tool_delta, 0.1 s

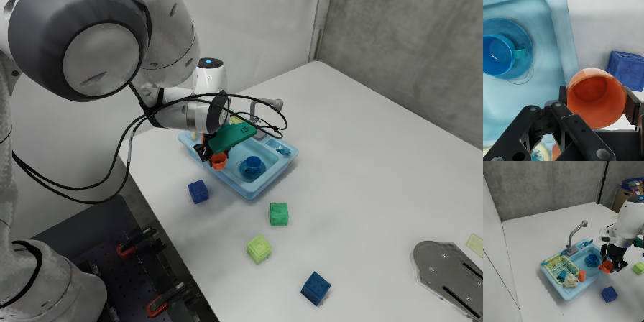R -76 667 603, 0 100 3, -82 2 -58, 58. Camera 828, 0 75 67, 100 0 0

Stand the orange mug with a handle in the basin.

R485467503498502510460
